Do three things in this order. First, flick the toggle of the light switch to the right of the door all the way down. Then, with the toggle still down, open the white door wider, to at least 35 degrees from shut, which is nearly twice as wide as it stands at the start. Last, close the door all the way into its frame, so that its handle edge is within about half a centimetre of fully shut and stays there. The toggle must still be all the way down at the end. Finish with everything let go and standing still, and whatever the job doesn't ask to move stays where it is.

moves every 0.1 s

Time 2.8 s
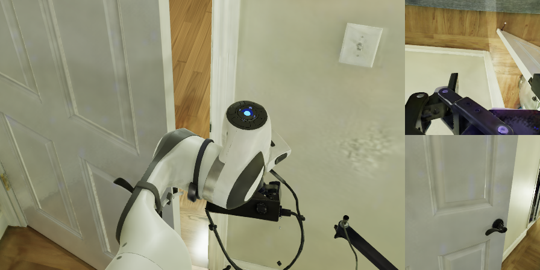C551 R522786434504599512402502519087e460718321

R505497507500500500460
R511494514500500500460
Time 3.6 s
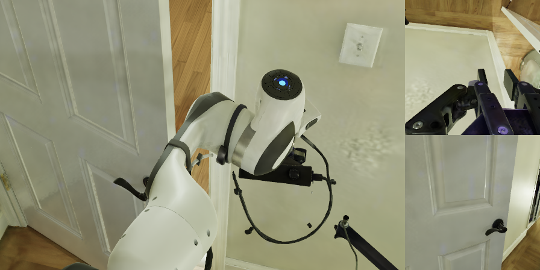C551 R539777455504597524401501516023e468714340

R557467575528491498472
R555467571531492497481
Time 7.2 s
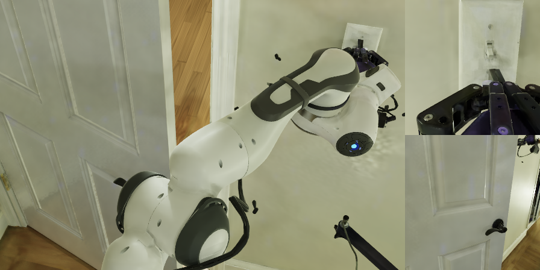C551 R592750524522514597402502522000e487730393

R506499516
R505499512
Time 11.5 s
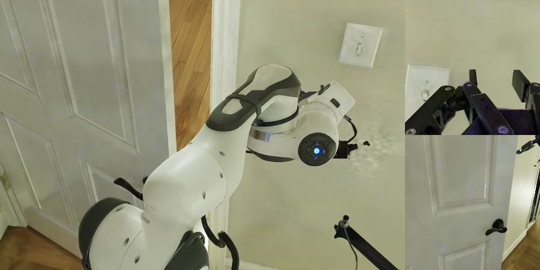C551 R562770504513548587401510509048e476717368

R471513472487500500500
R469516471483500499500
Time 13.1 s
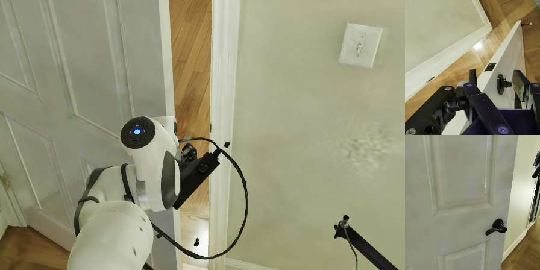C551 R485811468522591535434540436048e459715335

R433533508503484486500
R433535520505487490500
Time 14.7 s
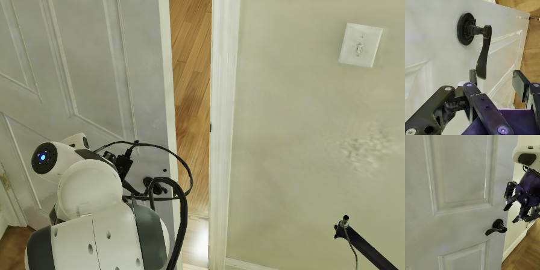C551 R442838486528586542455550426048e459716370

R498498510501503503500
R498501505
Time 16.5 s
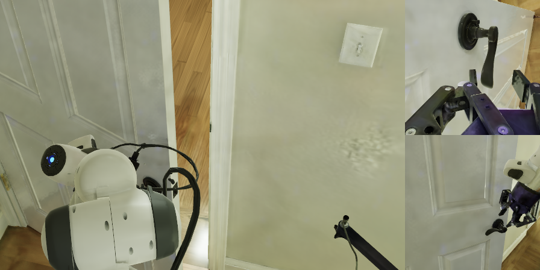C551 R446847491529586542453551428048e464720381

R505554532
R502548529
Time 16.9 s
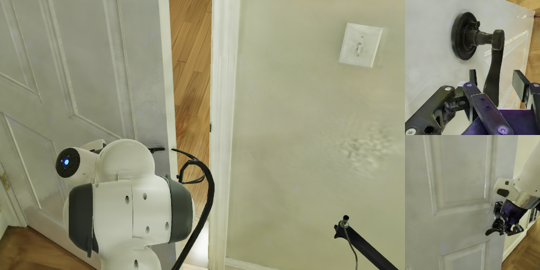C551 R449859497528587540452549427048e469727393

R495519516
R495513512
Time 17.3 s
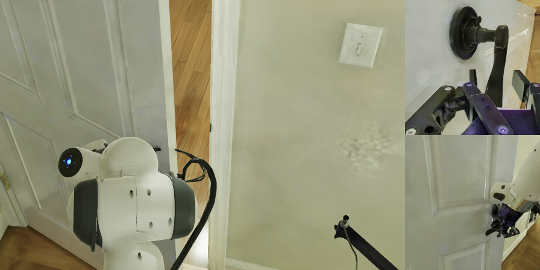C551 R449862499528587541452549427048e470729396

R496506506
R496506505
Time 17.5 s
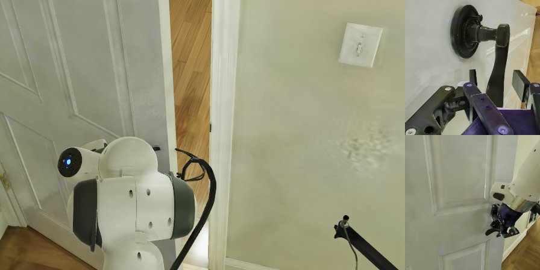C551 R449862500528587541452550427048e470729397

R497506504
R497505503
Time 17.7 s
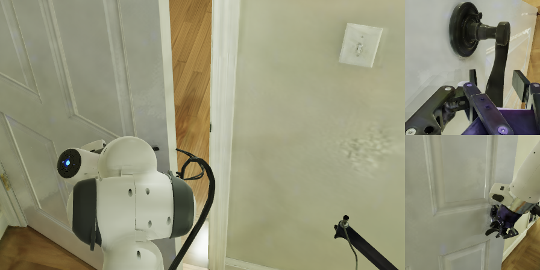C551 R449863500528587541453550427048e469730397

R499503502
hold
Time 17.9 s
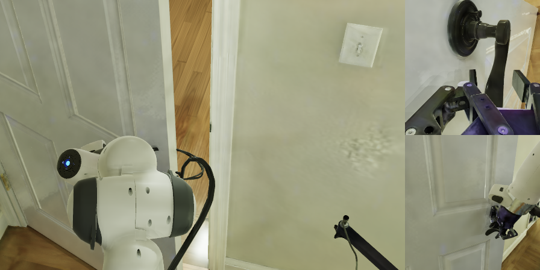C551 R448864501528587541453550427048e469730398

hold
hold
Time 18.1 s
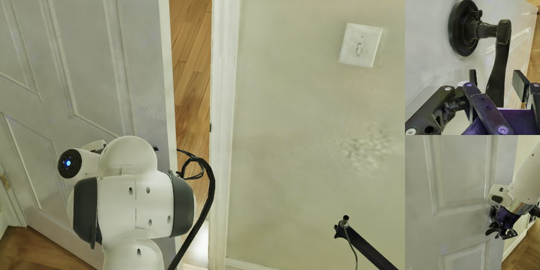C551 R448864501527587542453550427048e470730398

hold
hold
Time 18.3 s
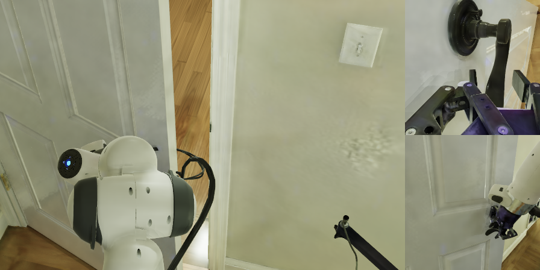C551 R448864501527587542453550427048e470730398

hold
R500499499500500500460
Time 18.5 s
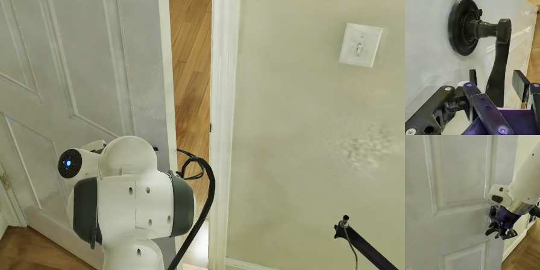C551 R448864501527587542453550427046e470730398

R500499499500500500460
R500499499500500500460
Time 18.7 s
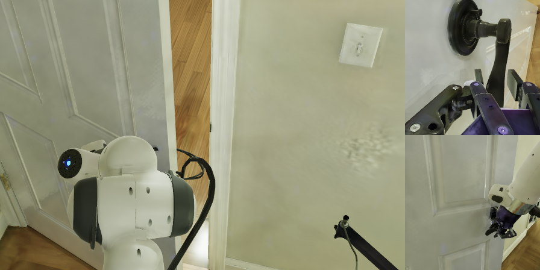C551 R448864501527587542453550427030e470730398

R500499499500500500464
R501499499500500500474
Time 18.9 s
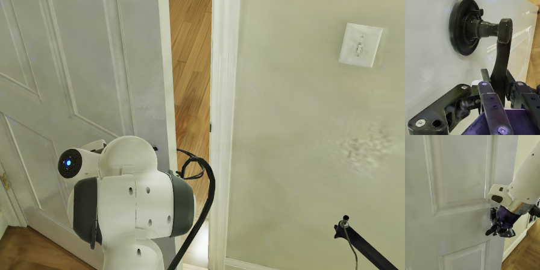C551 R448864501527587542453550427020e470730398

R500500498500500500479
R500500498500500500479
R500500498500500500479
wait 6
R497500494500501500490
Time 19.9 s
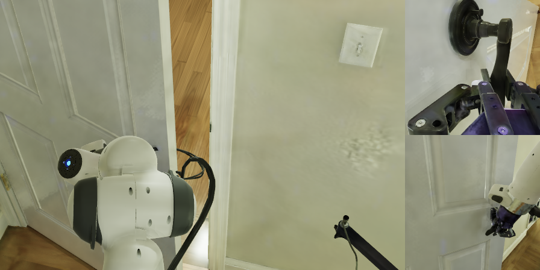C551 R448864501527587542452550428020e469730398

R494500489
R486500479500504499490
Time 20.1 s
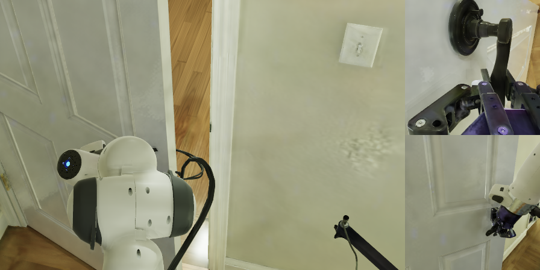C551 R448864500527587542452550428020e469730398

R480500469500506499490
R469500456499508499490
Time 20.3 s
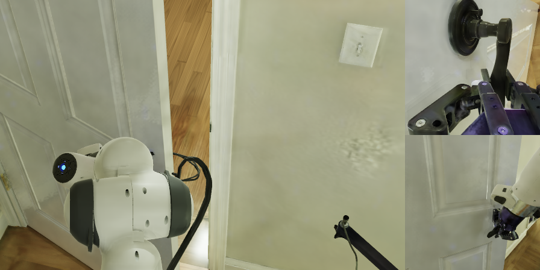C551 R445864497528587542449550430020e468729396

R460500446499510498490
R452499440499512498490
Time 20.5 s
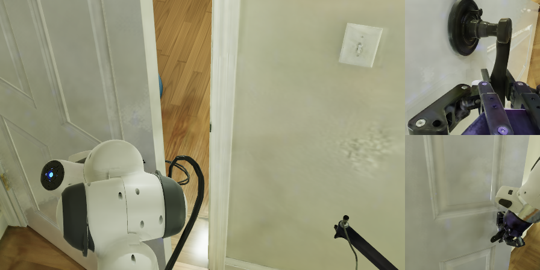C551 R440864490530586540446550432020e465727394

R447499436499513499490
R444499437499513499490
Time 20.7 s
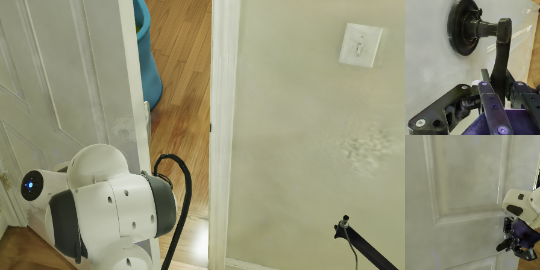C551 R431864481533586538442550436020e461725391

R443498440499512499490
R446498447499512499490
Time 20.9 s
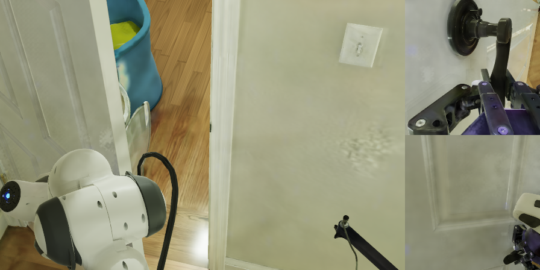C551 R422864472535587536437550441020e457724389

R449498453498511499490
R457498462498509498490
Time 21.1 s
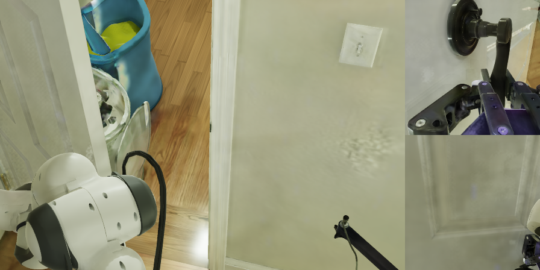C551 R414864465536587534433550445020e454724388

R464498469498508498490
R475498479497505497490
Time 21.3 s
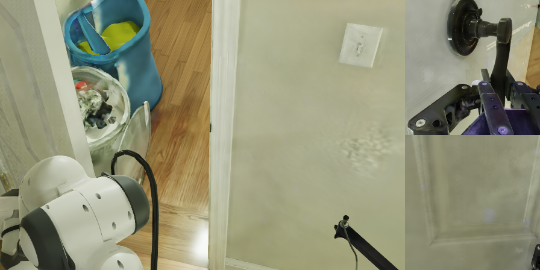C551 R407864461537587533430549448020e451724387

R484499485497504496490
R493499492497502496490
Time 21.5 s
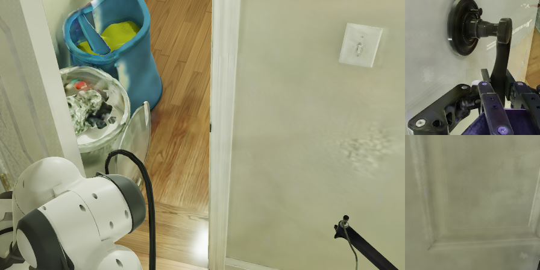C551 R404864459537587533429549449020e450724387

R498499496497501496490
R501499498497501496490
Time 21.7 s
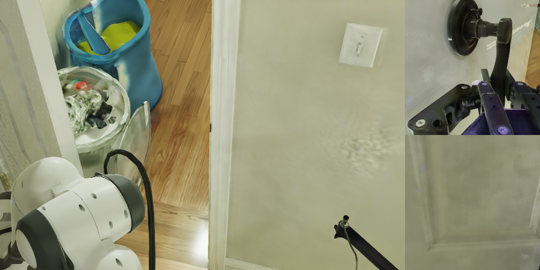C551 R404864458537587533429549450020e450725388

R501499498497501496490
R501499498497501496490
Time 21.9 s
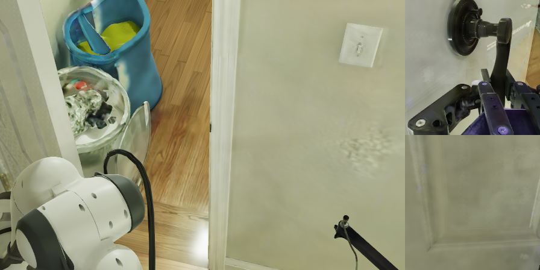C551 R404864458538587532429550450020e450725388

R501499498497500496490
R501499498497500497490
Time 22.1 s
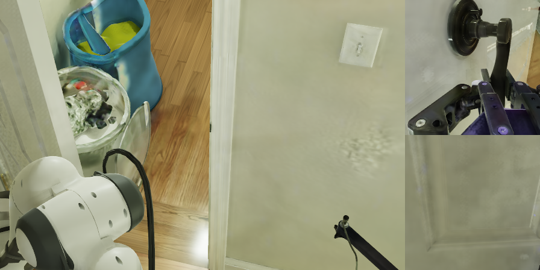C551 R404864458539586531430550450020e449725389

R501499498498499498490
R501498499
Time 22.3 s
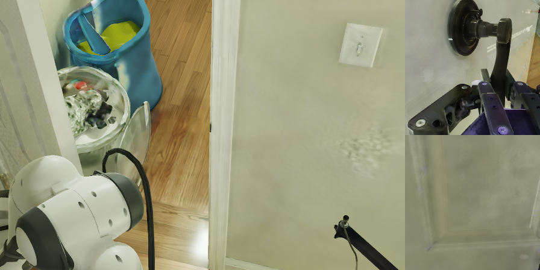C551 R404864458540586530430550449020e449726389

R501498499
R501498499
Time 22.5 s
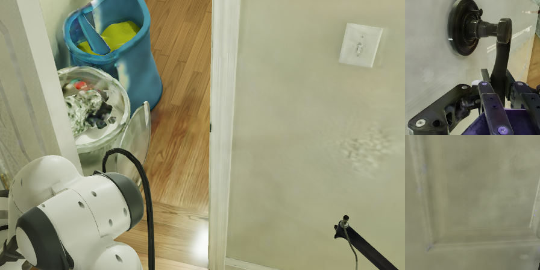C551 R404864458540586530430550449020e449726389

R501498499
R501498499
R506498502
R511498506499497500490
R523498515499495500490
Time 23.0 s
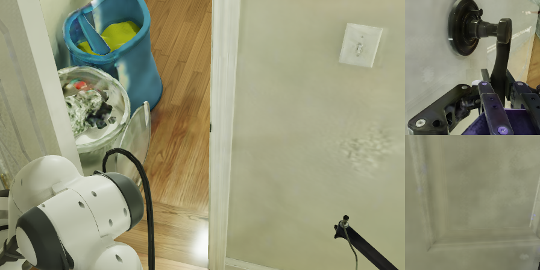C551 R404864459540587530430550448020e449726389

R534498524500493500490
R548498537500490500490
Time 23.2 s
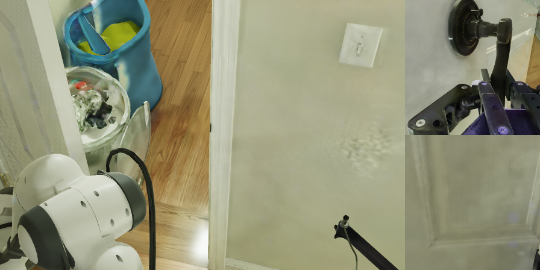C551 R408864461540587529432550446020e451726390

R559497547502487501490
R565496556502485502490
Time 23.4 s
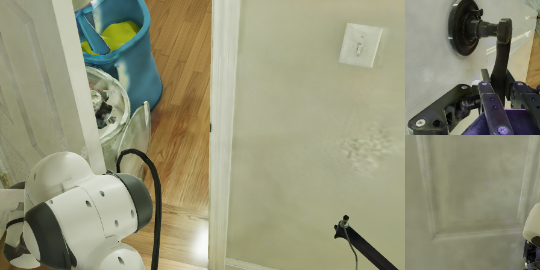C551 R416864467539587531436550441020e453725390

R567496561503485502490
R564496564503485503490
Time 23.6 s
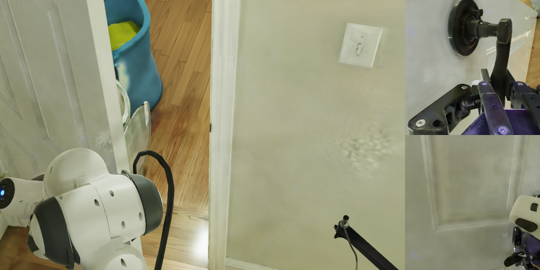C551 R426864476537587534440550437020e457725391

R560496564503485503490
R556497565502485502490
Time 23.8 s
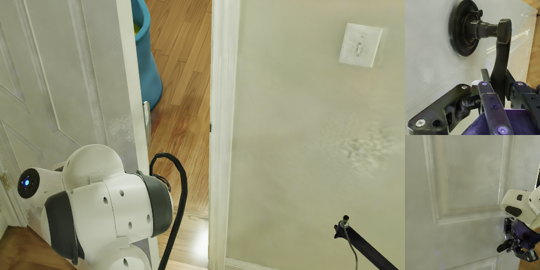C551 R435864485533587537444550434020e461726392

R553498567502484501490
R551499570501484501490
